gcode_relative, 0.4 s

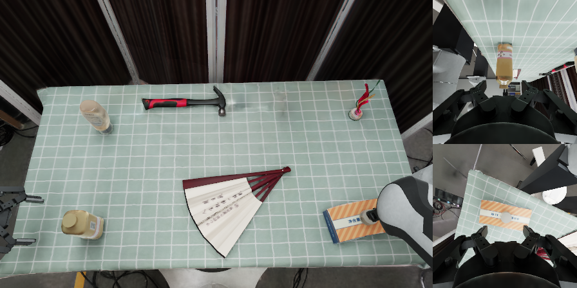R 345 -423 150, 0 2 -100, -44 90 2, 85. L 283 414 164, 4 -85 -53, 100 5 -1, 85. Camera 186 -14 890, 39 1 -92, 3 -100 0

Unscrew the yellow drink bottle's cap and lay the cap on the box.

T1 G91 G1 X0.2 Y-0.2 Z-0.2 A-0.4 B-0.3 C0.0 S84.7
T2 G91 G1 X-0.8 Y-0.4 Z1.1 A-0.2 B0.1 C0.0 S84.7
